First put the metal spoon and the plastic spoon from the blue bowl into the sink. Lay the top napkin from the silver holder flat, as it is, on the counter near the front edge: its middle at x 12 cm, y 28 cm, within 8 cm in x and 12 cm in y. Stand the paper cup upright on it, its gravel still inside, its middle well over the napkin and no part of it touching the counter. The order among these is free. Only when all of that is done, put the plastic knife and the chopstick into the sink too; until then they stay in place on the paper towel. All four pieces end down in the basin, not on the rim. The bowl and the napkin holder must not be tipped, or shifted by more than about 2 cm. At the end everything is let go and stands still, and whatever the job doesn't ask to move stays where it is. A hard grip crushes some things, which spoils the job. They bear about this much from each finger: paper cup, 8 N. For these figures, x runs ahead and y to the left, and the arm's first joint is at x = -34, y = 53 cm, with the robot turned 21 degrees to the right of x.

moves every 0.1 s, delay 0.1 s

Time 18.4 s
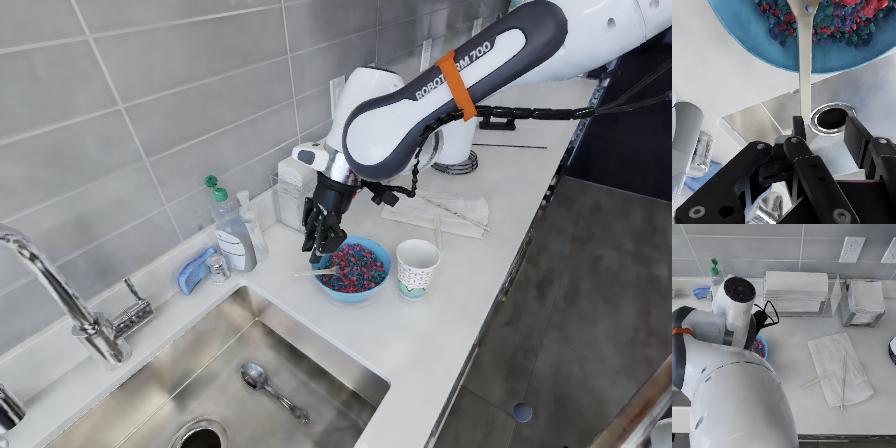C539 R482617366463591482543499410036e602505333

R494506502500495502500
R494505503501495501500
R496503503501496501500
R497501502501496501500
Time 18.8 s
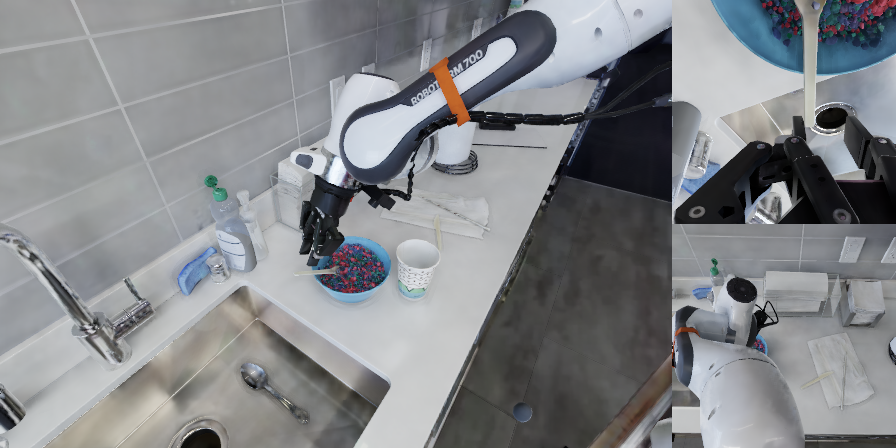C539 R481619366463591480544499410036e601507335

R498499502501496501500
R499498502501496501500
R500498501501497501500
R500498501501497501500
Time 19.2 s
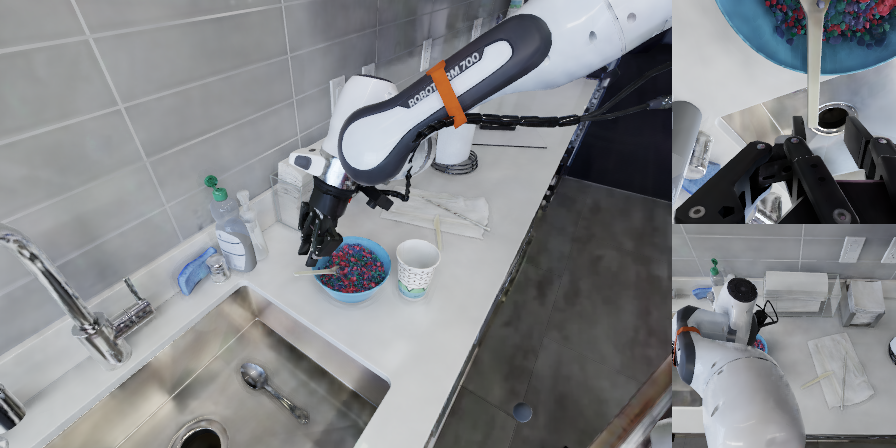C539 R480619366463591480545499411036e601508336

hold
hold
hold
hold
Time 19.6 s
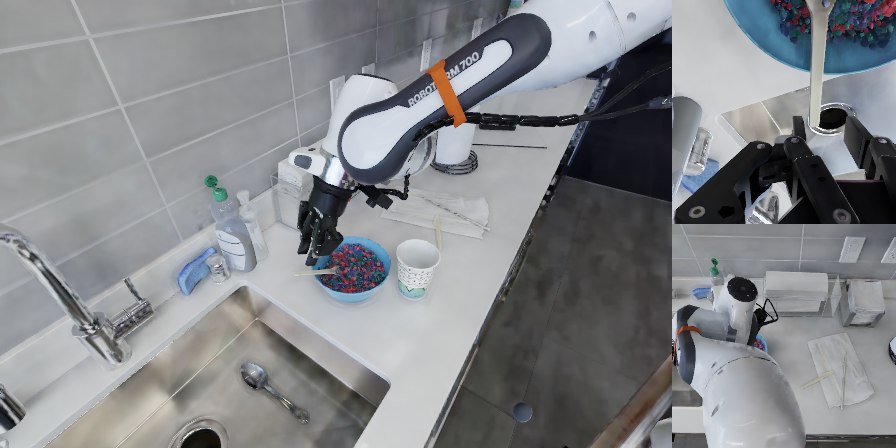C539 R480619367463591480547500412036e601508336

hold
hold
R498508498499498500500
R495514497499497500500
R492519496500496500500
